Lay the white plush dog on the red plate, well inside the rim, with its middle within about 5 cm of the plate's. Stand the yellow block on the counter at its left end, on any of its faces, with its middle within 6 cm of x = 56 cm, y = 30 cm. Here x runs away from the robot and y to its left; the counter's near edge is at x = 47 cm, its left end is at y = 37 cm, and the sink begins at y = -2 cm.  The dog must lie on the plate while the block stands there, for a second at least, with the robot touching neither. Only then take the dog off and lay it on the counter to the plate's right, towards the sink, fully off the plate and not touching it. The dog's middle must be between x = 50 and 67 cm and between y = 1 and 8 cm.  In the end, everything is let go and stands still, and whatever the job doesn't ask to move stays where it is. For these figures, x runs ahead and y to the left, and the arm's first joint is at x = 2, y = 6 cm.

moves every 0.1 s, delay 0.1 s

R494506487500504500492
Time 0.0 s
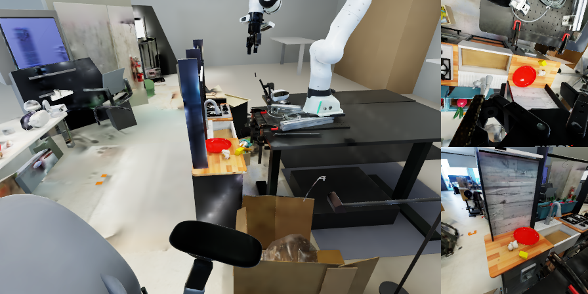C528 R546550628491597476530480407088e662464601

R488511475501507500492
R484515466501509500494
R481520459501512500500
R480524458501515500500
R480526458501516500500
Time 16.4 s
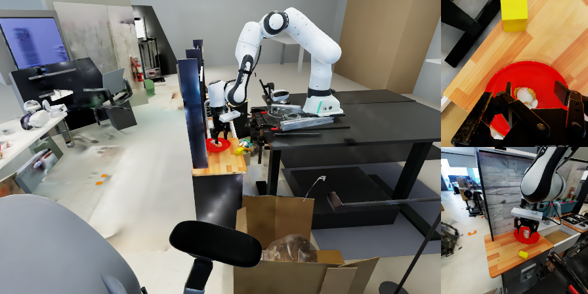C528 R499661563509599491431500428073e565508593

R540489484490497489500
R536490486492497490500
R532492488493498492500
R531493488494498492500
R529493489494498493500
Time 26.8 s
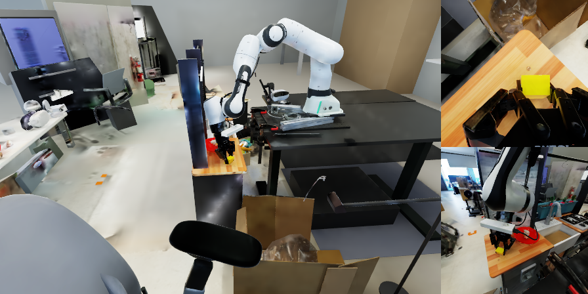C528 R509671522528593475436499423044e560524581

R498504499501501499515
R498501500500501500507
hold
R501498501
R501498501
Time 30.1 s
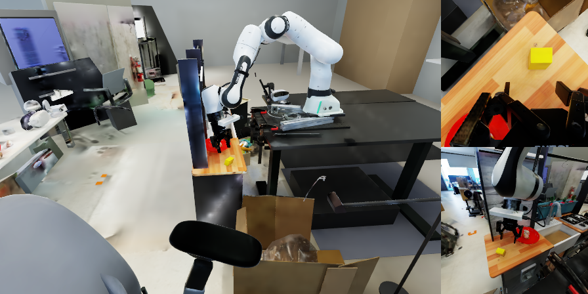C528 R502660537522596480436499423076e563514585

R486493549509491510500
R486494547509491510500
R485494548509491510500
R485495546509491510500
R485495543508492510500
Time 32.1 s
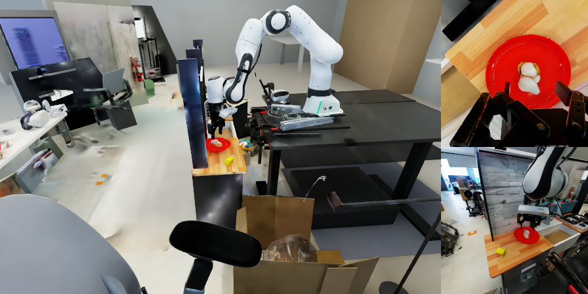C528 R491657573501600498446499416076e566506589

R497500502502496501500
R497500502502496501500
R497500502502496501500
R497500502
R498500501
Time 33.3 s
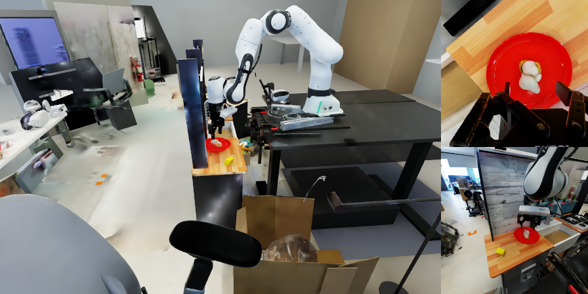C528 R490657573500600500450500414076e566506589

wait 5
R500511500
R500519499500499499500
R499526499500498499500
R498529499
R496528499499497500500
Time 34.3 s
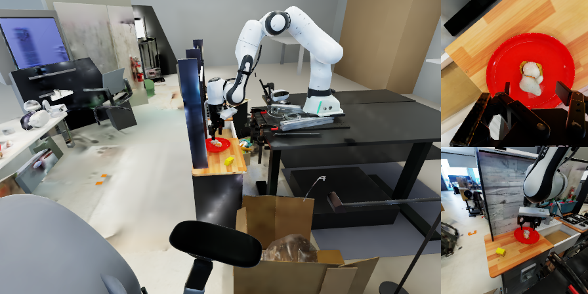C528 R491660574501600501450501413076e565508588

R495522499
R495518499
R495516499
R496515499
R496516500
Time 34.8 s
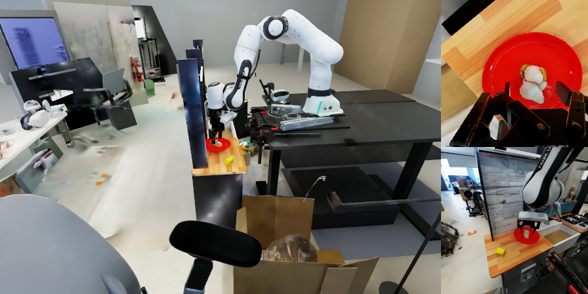C528 R491665573501600500451501413076e563512588

R497517500
R497515500
R497513499
R497510499
R497508499
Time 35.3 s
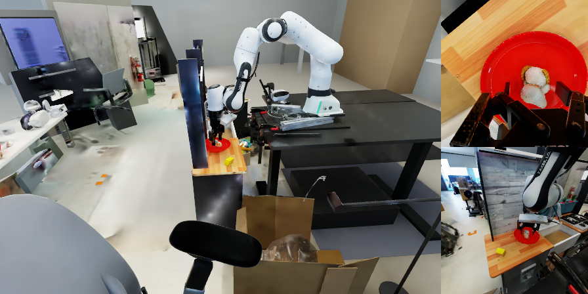C528 R491668574501600500452501413076e562515588

R497506499
R497506499500499501460
R498506499500499501460
R499505499500500501460
R499503500500500500460
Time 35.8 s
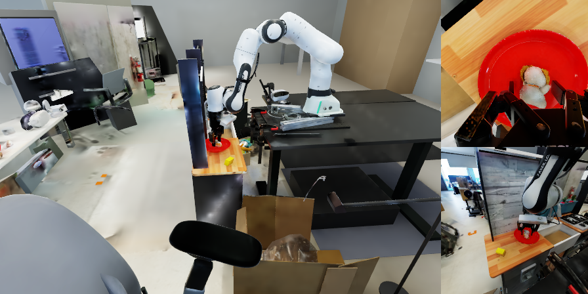C528 R490670573500600500452500412059e562516588

R500501500500500500460
R499499500500500500460
R500498500500500500463
R501499500500500500465
R501499500500500500466
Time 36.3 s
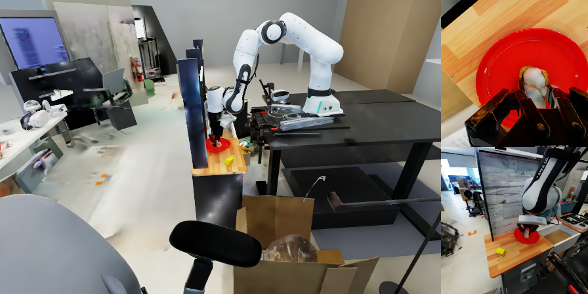C528 R490670573500600500452500412035e562516588

R501499500500500500466
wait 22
R503486502500499499490
R505474504
R511467508500490499490
R517464513500483499490
R523470517500477499490
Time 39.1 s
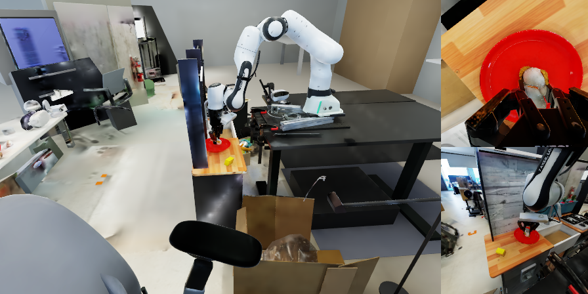C528 R490665574499600500457500410034e563512588

R526476518500475498490
R526483516499474498490
R524487513498473499490
R522491511497473500490
R521493511497473500490
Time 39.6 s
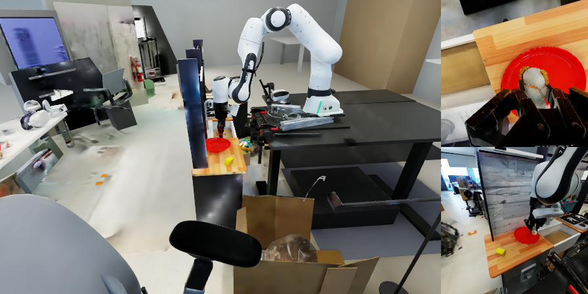C528 R499658581501600502487502401034e568503593

R519495511498473500490
R518496511498473500490
R517497511498472500490
R516499511498473500490
R515502512498473501490
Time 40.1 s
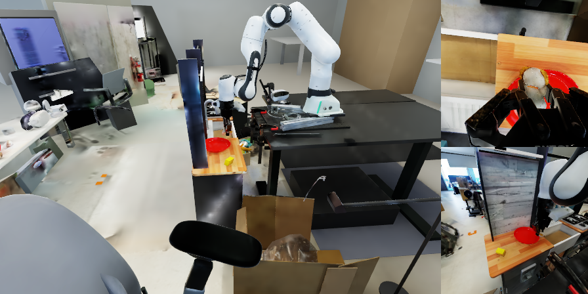C528 R507658586501600502522502402034e570500598

R515504512497473501490
R515509511497473501490
R514514511498473500490
R509518508498478501490
R503522505498483501490
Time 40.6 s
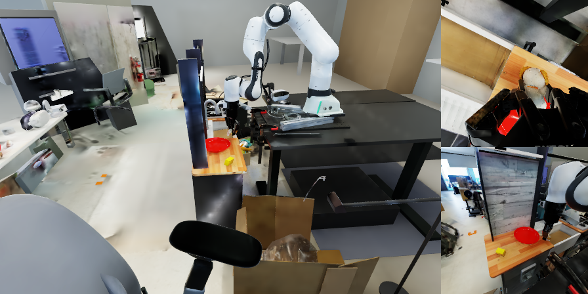C528 R515661591501600502553501415034e571499603

R499524504498488501490
R496524503498491501490
R493521503498493501490
R490519503499496502490
R487518503499498502490
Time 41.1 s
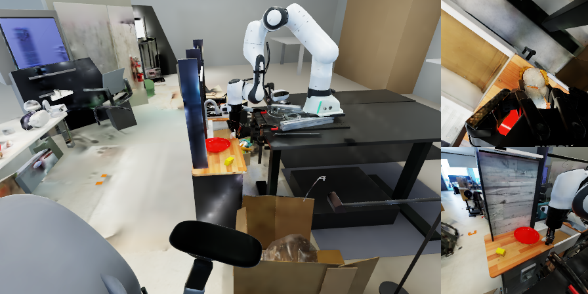C528 R520666591502600501565499424034e569502605

R486518503
R485519502
R485518501
R485515501
R485512501
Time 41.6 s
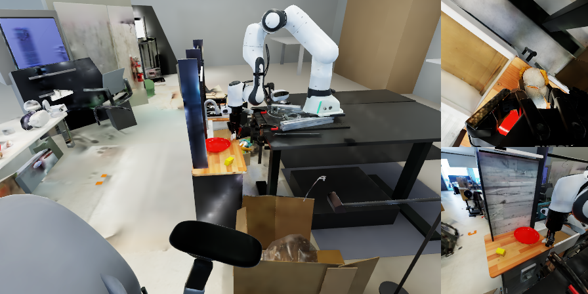C528 R520669592502600500565499424034e568505605

R485510501
R485509501
R486509501500499502529
R488509501500499501529
R492507500500499501529
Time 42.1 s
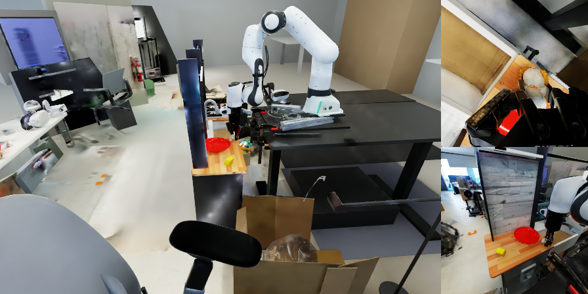C528 R518670592501600500566500425038e567507605

R495504500500500500521
R498501500500500500512
hold
R501498500
R502498500
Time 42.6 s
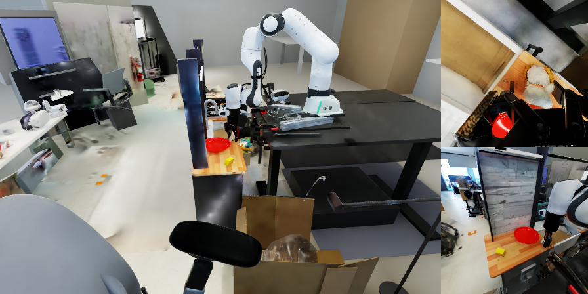C528 R516672592500600500566500425062e566509605

R502498500
R502498500
R502498500
R502498500
R502498500
R502498500
R502498500
R502498500
R502498500
R502498500
R502498500
R502498500
R501498500
R501498500
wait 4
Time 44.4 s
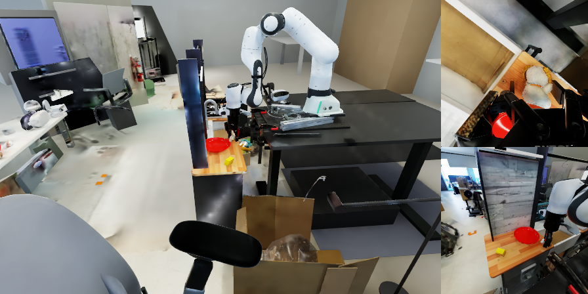C528 R516672592500600500566500425062e567508605

hold
R500480499
R499459498
R498437494
R498422492
R499417490
R501419487
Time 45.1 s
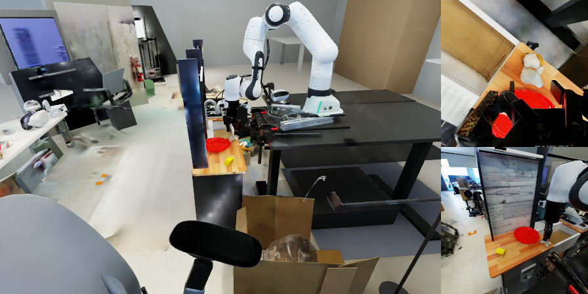C528 R514657590500600500566500425062e572498606

R504443491
R505467495
R505488499
R504499500
R501502500
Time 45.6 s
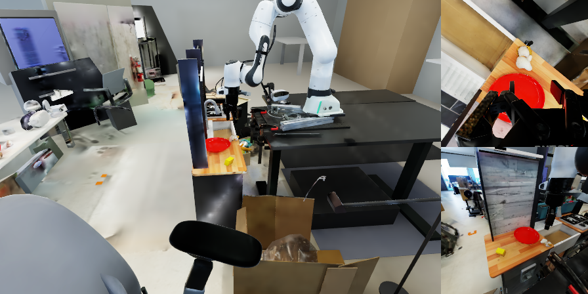C528 R514639587500600502567501426062e583484605

R498501499
R496500498
R496500498
R496501498
R497501499
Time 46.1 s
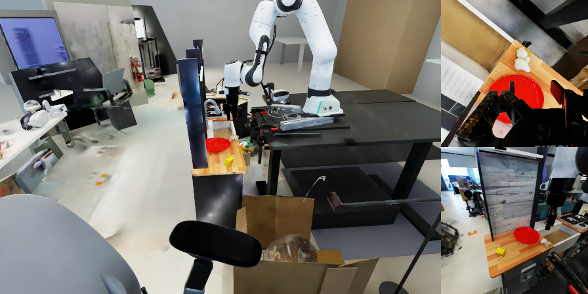C528 R515639587501600501566500425062e583484605

R497501499
R497501499
R497501499
R497501499
R497501499
R498502499
R498502499
R499502499
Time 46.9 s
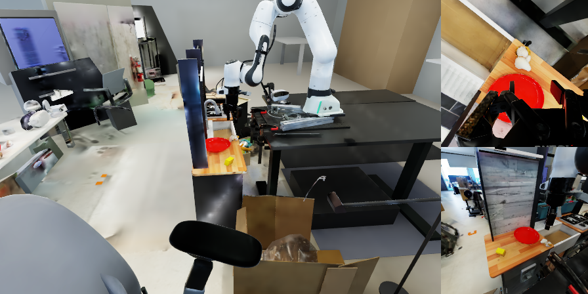C528 R515639587501600500566500425062e583484606

hold
hold
hold
hold
hold
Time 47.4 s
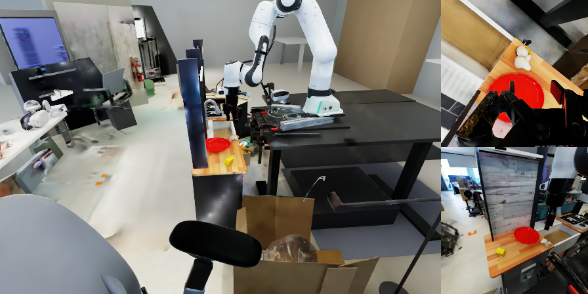C528 R514639587500600500566500425062e583484606

hold
hold
hold
hold
hold
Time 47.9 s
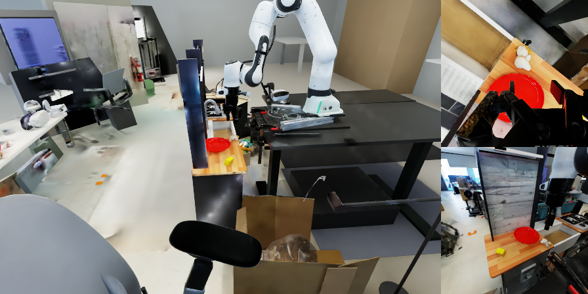C528 R514639587500600500566500425062e583484606

hold
hold
hold
hold
hold
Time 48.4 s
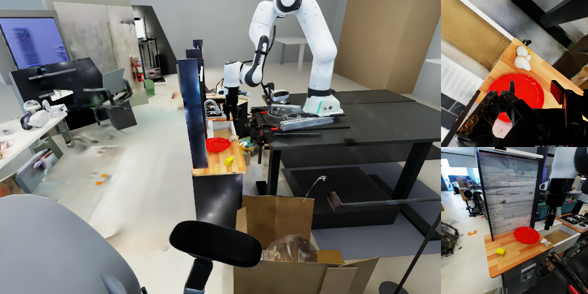C528 R514639587500600500566500425062e583484606

done
